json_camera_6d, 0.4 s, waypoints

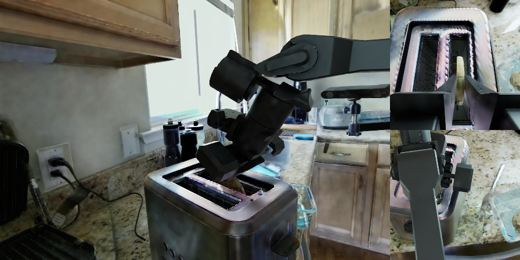R 67 90 421, -31 75 58, 76 -17 63, 10. Camera 367, -6 -98 -18
{"arm": {"position": [0.067, 0.090, 0.421], "rotation": [-0.572, -0.633, 0.521, 0.761, -0.171, 0.626], "gripper": 0.010}}

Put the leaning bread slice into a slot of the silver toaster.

{"arm": {"position": [0.067, 0.089, 0.420], "rotation": [-0.572, -0.635, 0.519, 0.760, -0.170, 0.628], "gripper": 0.018}}
